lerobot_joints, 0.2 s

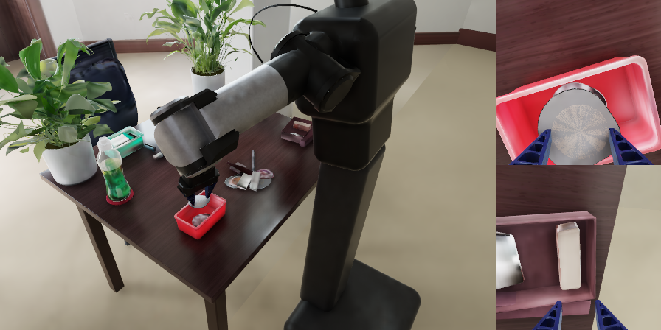R joints -63 -78 85 -112 -68 66 -40, 281 -357 103, 2 -17 -98, 14 -98 17, 28. L joints -31 79 -57 -122 52 59 44, 274 289 87, 19 -5 -98, -25 -97 0, 48. Camera -315 841 843, 47 -63 -62, -81 -59 0
{"right_j1.pos": -63.1, "right_j2.pos": -78.2, "right_j3.pos": 85.1, "right_j4.pos": -111.6, "right_j5.pos": -68.1, "right_j6.pos": 65.6, "right_j7.pos": -40.3, "right_grip.pos": 27, "left_j1.pos": -30.6, "left_j2.pos": 79.0, "left_j3.pos": -57.4, "left_j4.pos": -122.4, "left_j5.pos": 51.5, "left_j6.pos": 58.6, "left_j7.pos": 43.6, "left_grip.pos": 46}

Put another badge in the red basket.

{"right_j1.pos": -63.1, "right_j2.pos": -78.2, "right_j3.pos": 85.1, "right_j4.pos": -111.6, "right_j5.pos": -68.1, "right_j6.pos": 65.6, "right_j7.pos": -40.3, "right_grip.pos": 26, "left_j1.pos": -28.4, "left_j2.pos": 71.5, "left_j3.pos": -61.2, "left_j4.pos": -112.6, "left_j5.pos": 46.6, "left_j6.pos": 54.7, "left_j7.pos": 46.2, "left_grip.pos": 27}
